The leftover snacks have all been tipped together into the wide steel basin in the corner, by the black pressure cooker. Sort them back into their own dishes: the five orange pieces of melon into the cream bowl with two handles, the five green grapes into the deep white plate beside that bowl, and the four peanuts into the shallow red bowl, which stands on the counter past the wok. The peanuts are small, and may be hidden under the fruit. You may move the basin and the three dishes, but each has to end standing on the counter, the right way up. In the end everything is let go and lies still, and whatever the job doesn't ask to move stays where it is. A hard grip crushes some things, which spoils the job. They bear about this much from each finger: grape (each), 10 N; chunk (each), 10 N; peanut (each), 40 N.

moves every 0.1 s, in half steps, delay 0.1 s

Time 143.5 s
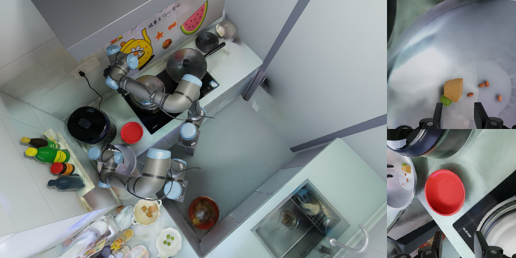C574 R380816399494588453511547587040 L345875295496600502592505460038

hold
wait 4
L492542502
L484618501
L484648501500502498500
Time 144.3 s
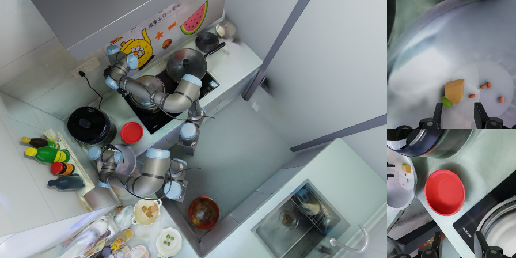C574 R380816399494588453511547587040 L344883296496600502591505460038

L494594499
L500526498
hold
hold
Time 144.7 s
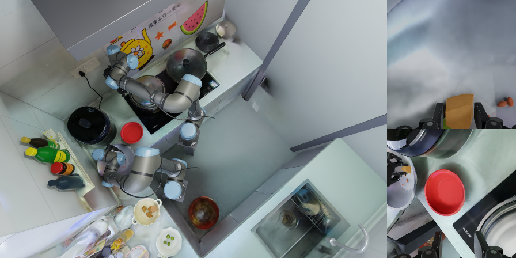C574 R380816399494588453511547587040 L343895296497600502591504459038

hold
hold
L500500500500500500506
L500500500500500500507
L500500500500500500506
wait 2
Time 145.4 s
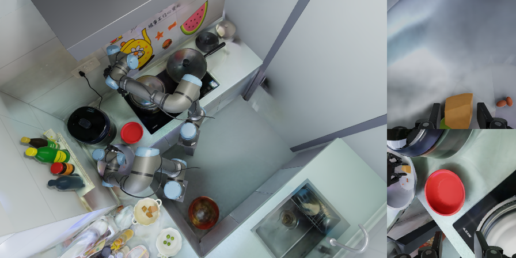C574 R380816399494588453511547587040 L343895296497600502591504459044

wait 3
L500500500500500500507
L500500500500500500507
L500498500500500500507
hold
hold
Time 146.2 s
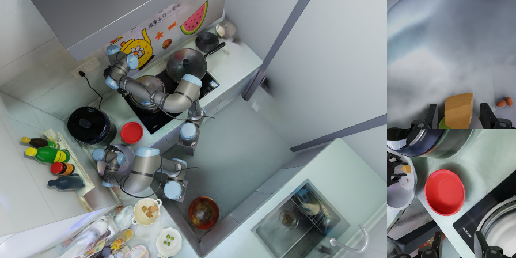C574 R380816399494588453511547587040 L343895296497600502591503459051

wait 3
L498500500500500500508
L498500500500500500508
L500500500500500500507
hold
hold
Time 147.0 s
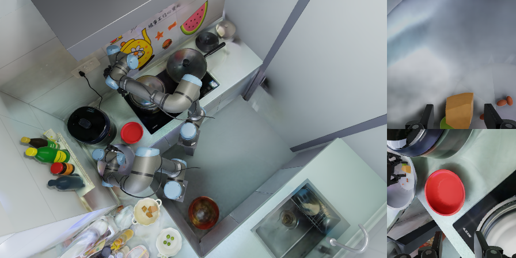C574 R380816399494588453511547587040 L343895296497600502591504459059

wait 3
L500500500500500500469
L500500500500500500469
L500500500500500500470
L500498500500500500487
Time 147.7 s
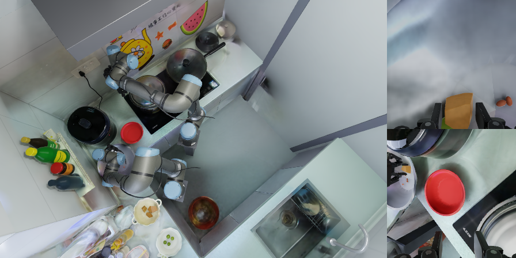C574 R380816399494588453511547587040 L343895296497600502591504459028

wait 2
L498494500
L498490500
L498490500
L500494500
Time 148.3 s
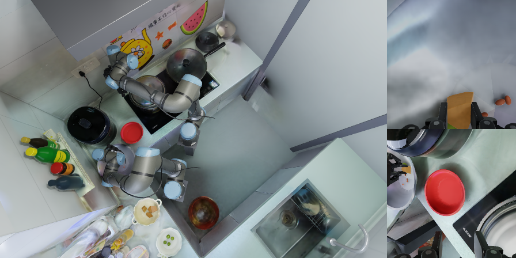C574 R380816399494588453511547587040 L343894296497600502591503459028

hold
hold
L500504500
L500510500
L500512500
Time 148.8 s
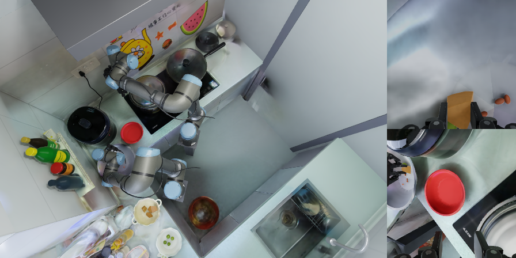C574 R380816399494588453511547587040 L343894296497600502591504459028

L500510500
L500504500
hold
hold
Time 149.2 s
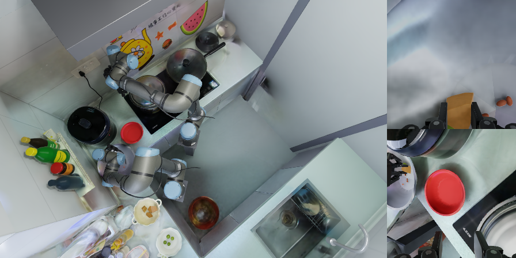C574 R380816399494588453511547587040 L343895296497600502591504459028

hold
L500502500500500500508
L500502500500500500508
L500500500500500500508
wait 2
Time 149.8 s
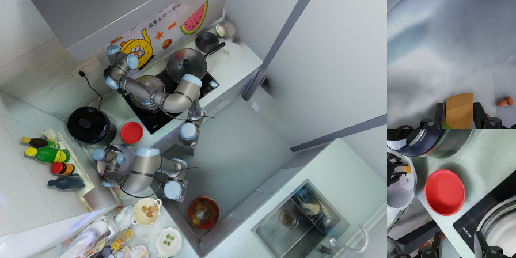C574 R380816399494588453511547587040 L343895296497600502591503459036

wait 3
L500500500500500500491
L500500500500500500491
L500500500500500500491
hold
hold
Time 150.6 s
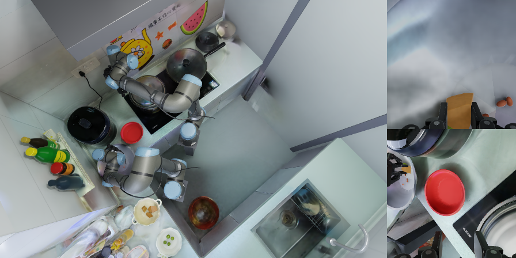C574 R380816399494588453511547587040 L343895296497600502591503459028

L500498500
L500492500
L500486500
L498488500
L498494500
hold
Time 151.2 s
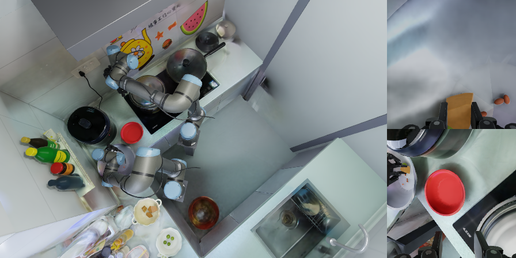C574 R380816399494588453511547587040 L344893296497600502591503459028

hold
L502476498
L503456495
L516422480507486505500
L526404468516472509500
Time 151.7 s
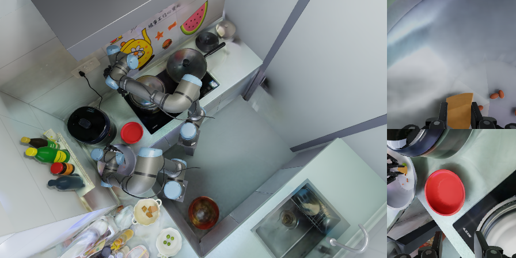C574 R380816399494588453511547587040 L344886295496600503592504461028

L542398448523462512500
L549408439523462512500
L557420429520462510500
L560426426520462510500
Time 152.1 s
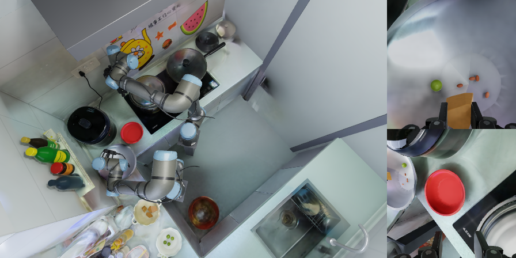C574 R380816399494588453511547587040 L353868284487598515598515486028

L564432422522462510500
L563434420523462512500
L563436418523462512500
L565438419520462510500
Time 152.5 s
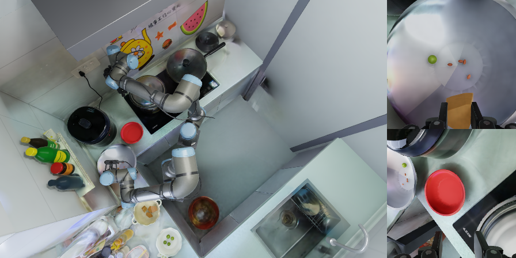C574 R380816399494588453511547587040 L364856269475594524597523512028

L565438419520462510500
L563436420520462510500
L539460449514476507500
L516484478507492503500
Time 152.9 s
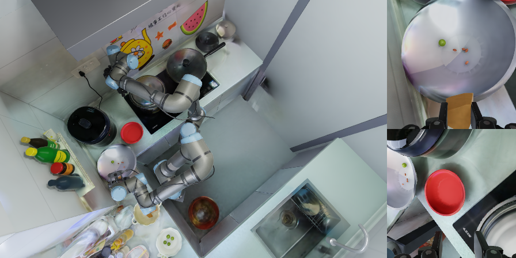C574 R380816399494588453511547587040 L375844255463589528589525537028

L500504502
hold
hold
hold
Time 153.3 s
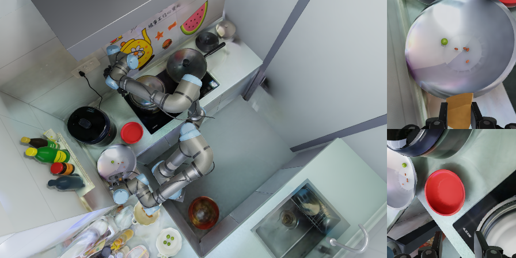C574 R380816399494588453511547587040 L375845255464589529590525536028

hold
L502510479497494496500
L511532422493484485500
L530560349485468468500
L564582293484458454500
L600586273484452444500
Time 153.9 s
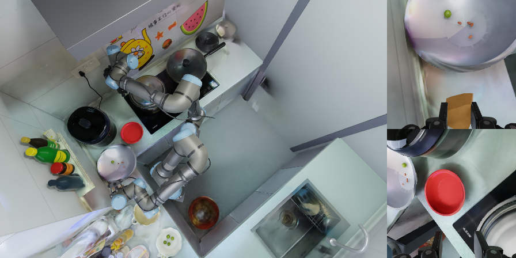C574 R380816399494588453511547587040 L380854232475595517586514550028

L633580283490454441500
L648566316493458444500
L637548364499468455500
L596528419500480471500
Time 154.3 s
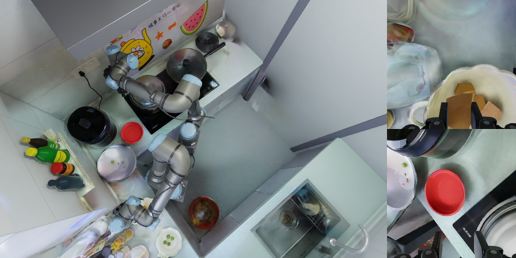C574 R380816399494588453511547587040 L405867197507599509569489571028

L544512466501492485500
L511502492
hold
hold
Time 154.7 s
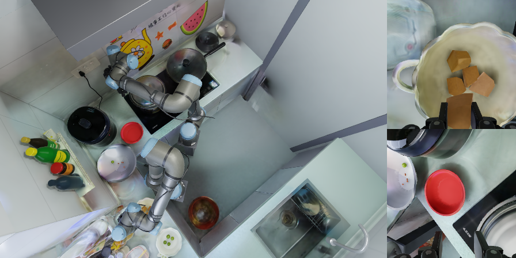C574 R380816399494588453511547587040 L411868193513599510566484573028

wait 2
L498524500
L495576507
L498622521
L501612526
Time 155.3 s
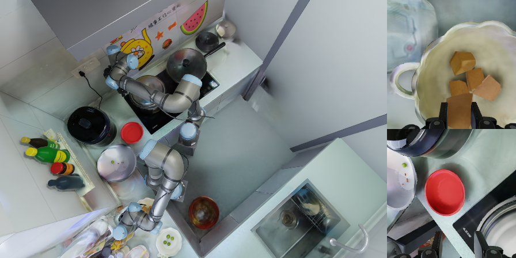C574 R380816399494588453511547587040 L410880194513599509566485574028

L502558518
L499516506
hold
hold
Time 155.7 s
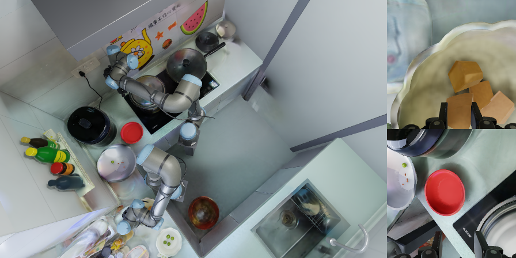C574 R380816399494588453511547587040 L410887196513599510566484573028

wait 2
L500500500500500500506
L500500500500500500506
L500498500500500500506
hold
L496478503
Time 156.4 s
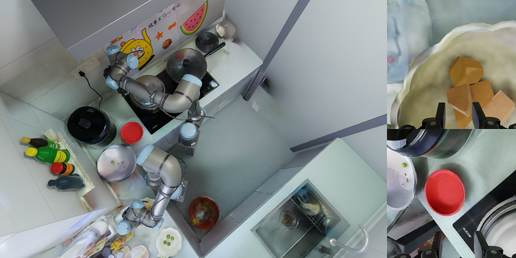C574 R380816399494588453511547587040 L410887196513599510566484573033

L493458504
L473422520486494509500
L460402535473488516500
L442398557463486520500
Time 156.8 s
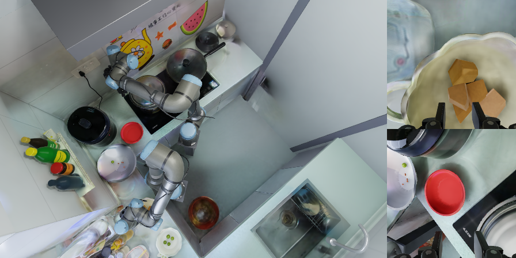C574 R380816399494588453511547587040 L406875199508600502564494577033

L438408566463486518500
L432420575463486518500
L430422578461484520500
L429428580463484520500
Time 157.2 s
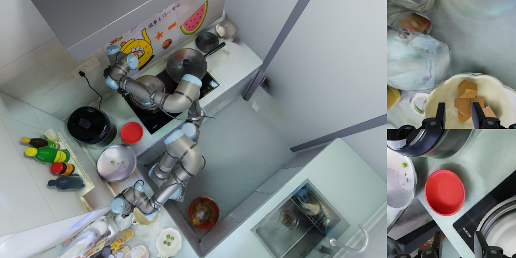C574 R380816399494588453511547587040 L394859212497598478556519581033

L429428582461484520500
L456456552476492511500
L482482522491498504500
hold
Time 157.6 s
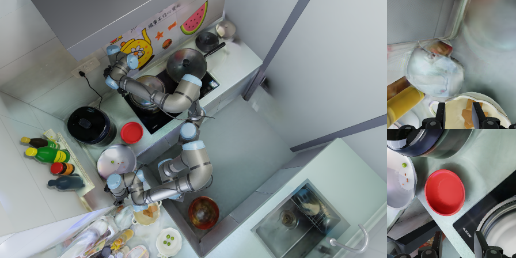C574 R380816399494588453511547587040 L385850222491592462548537579033

hold
L482506512503498505500
L438524547513498514500
L384548601526498525500
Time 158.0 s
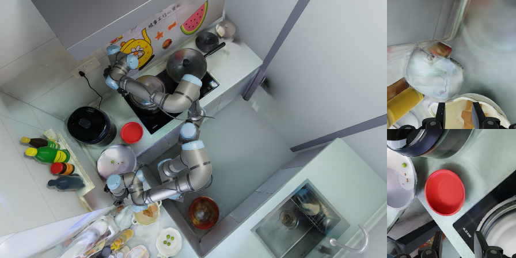C574 R380816399494588453511547587040 L381852225488593465546537581033

L347574660541496528500
L343590710551496528500
L363598738556496523500
L400596739554496515500
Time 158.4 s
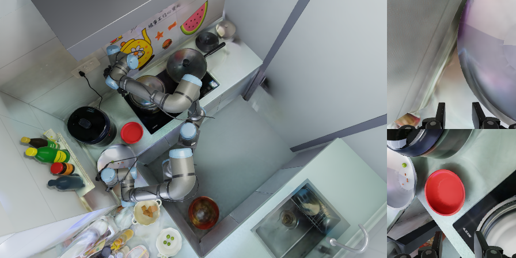C574 R380816399494588453511547587040 L354867260471596493539519590033

L438582707546496507500
L471554639531498502500
L491524563512500500500
L497506515
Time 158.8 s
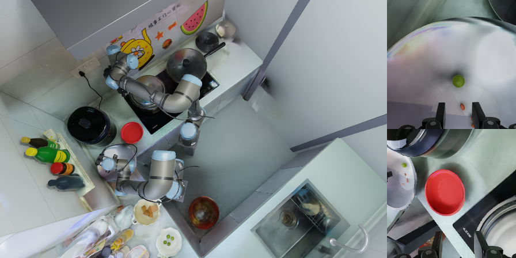C574 R380816399494588453511547587040 L346878289468594513537500593033

hold
hold
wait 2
L488524502
L463574510
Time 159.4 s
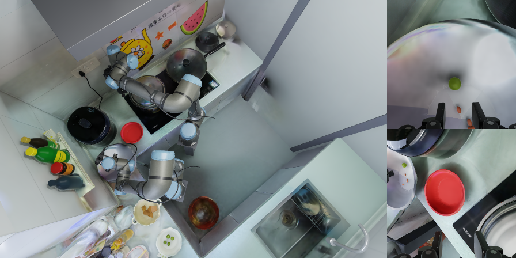C574 R380816399494588453511547587040 L345879289469594513538500593033

L444622518
L455616518
L477564509
L495516503
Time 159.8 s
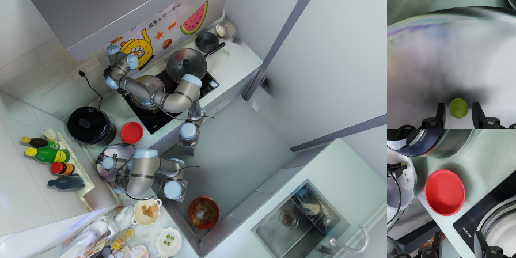C574 R380816399494588453511547587040 L338897292469594513538500593033

hold
hold
hold
hold
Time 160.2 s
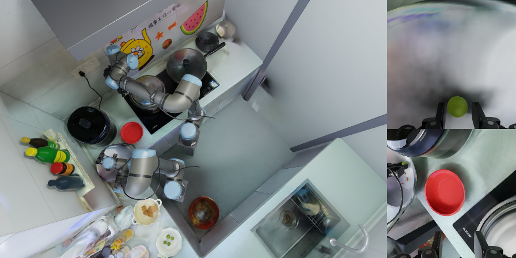C574 R380816399494588453511547587040 L337897292469594513538500593033

L500498500500500502488
L500498500500500502488
L500500500500500500488
hold
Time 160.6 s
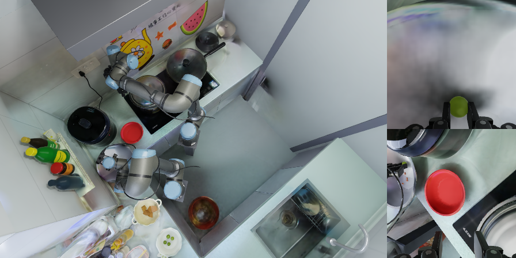C574 R380816399494588453511547587040 L337897292468594513538500593021

L500498498
hold
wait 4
L505480497
L513458493
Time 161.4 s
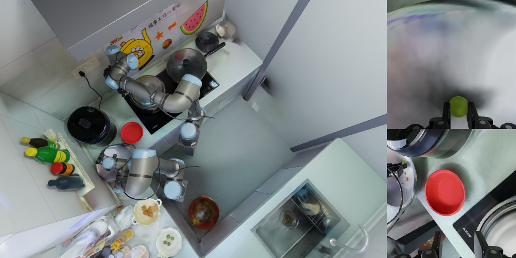C574 R380816399494588453511547587040 L338896291469594513538500593021

L534426475504500501500
L548408457509500502500
L563404440511502504500
L568410435511502504500
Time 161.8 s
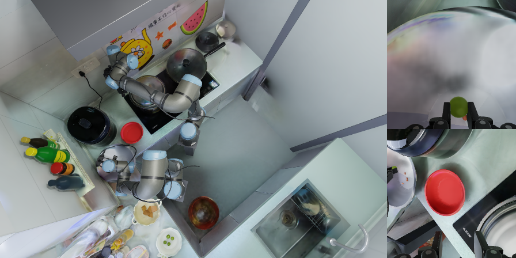C574 R380816399494588453511547587040 L345881285467593517538497593021

L573422428511502504500
L574424423511500504500
L575430419511500504500
L575430419511500504500
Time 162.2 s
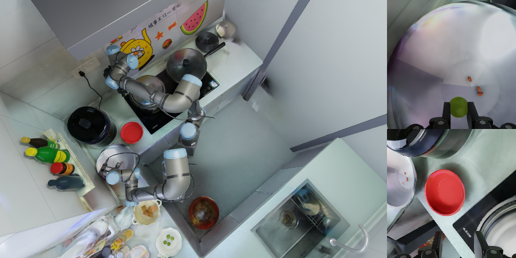C574 R380816399494588453511547587040 L359867271465591524539491592021

L576432421513502503500
L576432421513502503500
L578432421511502504500
L575430419509500504500
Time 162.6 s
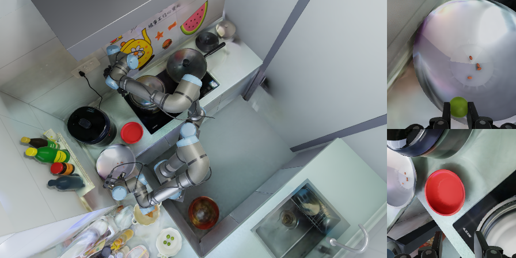C574 R380816399494588453511547587040 L373854256464588531540484590021

L575430419511502504500
L575430419511502504500
L547456450507502503500
L518482480
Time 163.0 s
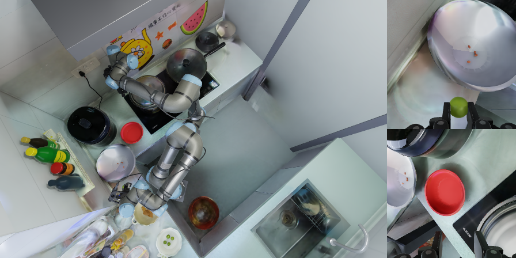C574 R380816399494588453511547587040 L386842242462585537541480589021

hold
hold
hold
L500504488
L502512449492500500500
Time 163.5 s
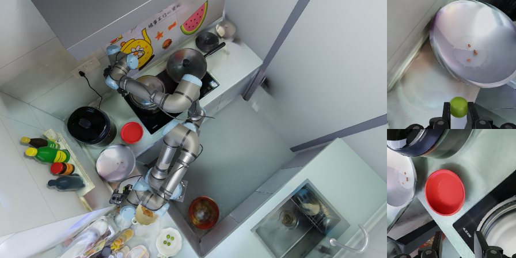C574 R380816399494588453511547587040 L386842242462585537541480589021

L506524392484500499500
L520538339474500495500
L540550300472500492500
L572560275467502486500
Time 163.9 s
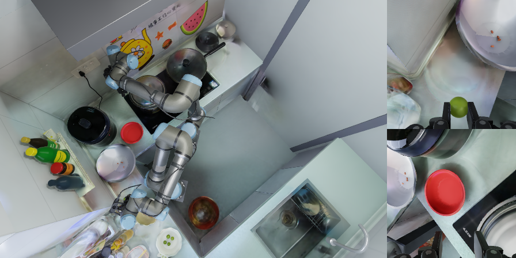C574 R380816399494588453511547587040 L390848216464590525541491591021

L610568263468502482500
L648572267471504477500
L680574285474504475500
L701572316480504471500
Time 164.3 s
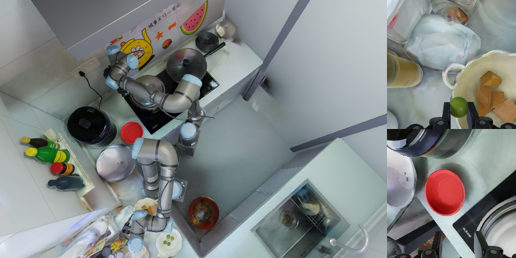C574 R380816399494588453511547587040 L414861172477597507543504590021

L711568353486504470500
L704560391492502471500
L680550424495502476500
L642538455498502482500
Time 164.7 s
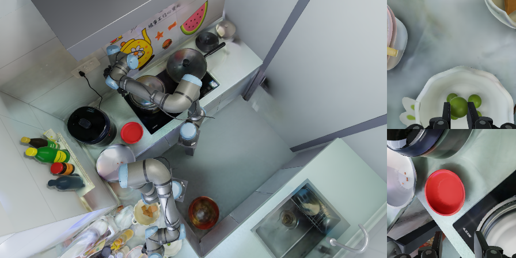C574 R380816399494588453511547587040 L452873150495600500545502590021

L589524478500502490500
L539510492
L508502498
hold
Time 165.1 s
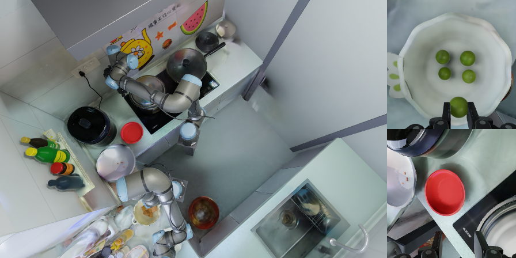C574 R380816399494588453511547587040 L463876147500600500545500589021

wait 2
L500506498500496500500
L501520494500484500500
L502542487500470500500
L501558484500458500500
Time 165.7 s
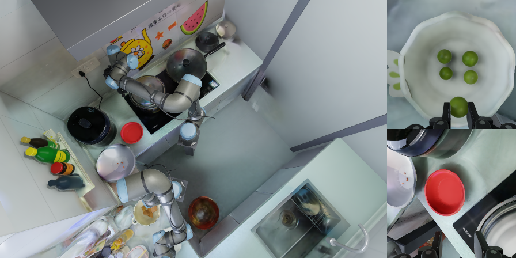C574 R380816399494588453511547587040 L463879146500600500537500593021

L499568484500450500500
L497570486500448500500
L496568491502452500500
L497556495502460500500
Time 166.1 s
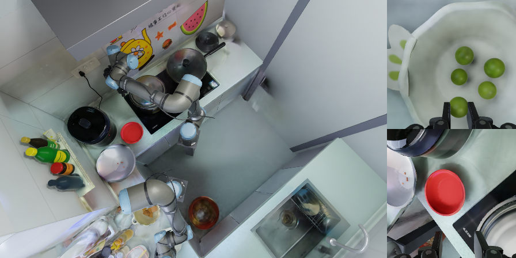C574 R380816399494588453511547587040 L463892143500600500506500600021

L498536498500474500500
L498516500500488500500
hold
hold
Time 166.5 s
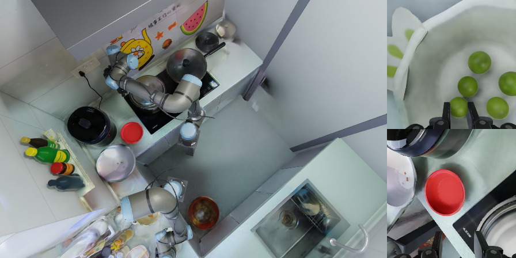C574 R380816399494588453511547587040 L462896143500600500495500600021

hold
hold
L500498500500500500507
L500498500500500500507
L500498500500500500507
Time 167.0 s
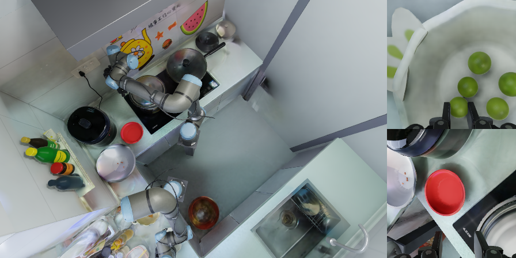C574 R380816399494588453511547587040 L462896143500600501495499600028

hold
L498478502
L497456505
L484420522495516495500
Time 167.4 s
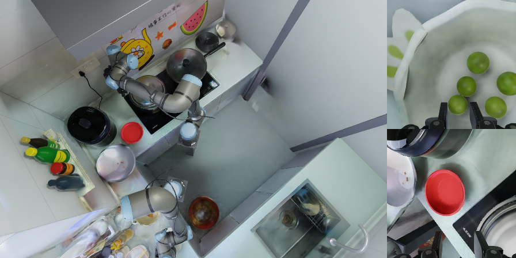C574 R380816399494588453511547587040 L462893143500600501495499600028

L471400537490532492500
L453394559485542489486
L447404570487542488486
L439418582487540488486
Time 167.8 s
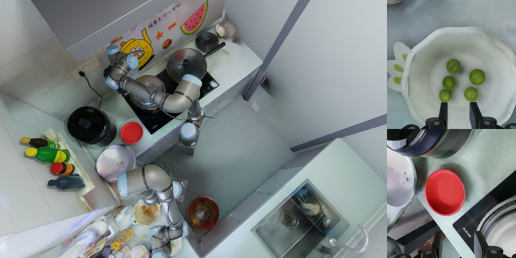C574 R380816399494588453511547587040 L455875152505600493517506598015

L436424585487542488500
L432430587487542488500
L433432589487542486500
L433434589487540488500
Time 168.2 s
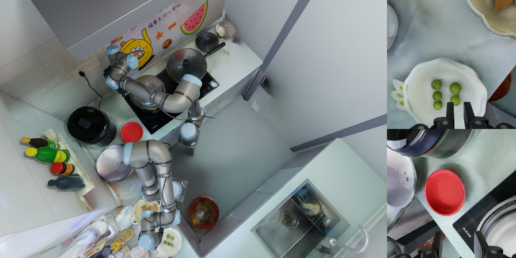C574 R380816399494588453511547587040 L443861168510598482543512589014

L433434589487540488500
L432432587487542488500
L432430587487542486500
L432430587487542488500
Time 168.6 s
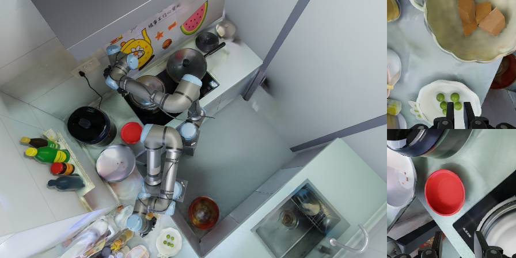C574 R380816399494588453511547587040 L430848185511595472566514574014

L430430588487540488500
L430432588487540488500
L430432588487542488500
L432432587487542488500
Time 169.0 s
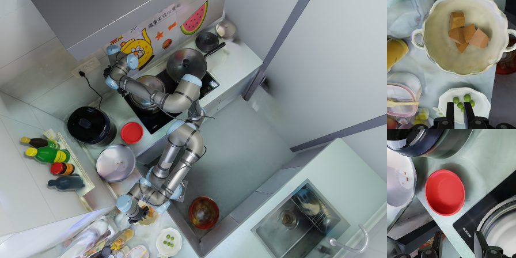C574 R380816399494588453511547587040 L417835201510592461584514552014

L432432587487542488500
L430432588487540488500
L431434590489540488500
L456458556492526491500
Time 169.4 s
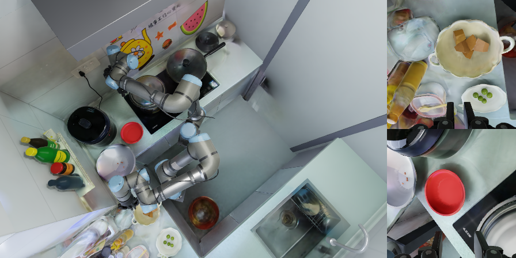C574 R380816399494588453511547587040 L404822217504588452596510527014

L482484522497510496500
hold
hold
L486512509504504499500
